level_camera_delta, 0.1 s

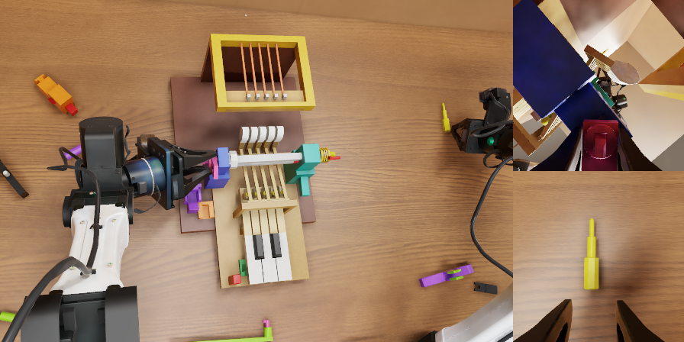R 651 804 367, -2 86 51, 100 0 3, 33. L 83 721 228, 88 30 36, -8 -66 75, 24. Camera 860, 22 93 28, 97 -23 0

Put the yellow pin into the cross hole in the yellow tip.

R500500500500500500501 L499499502500498501476
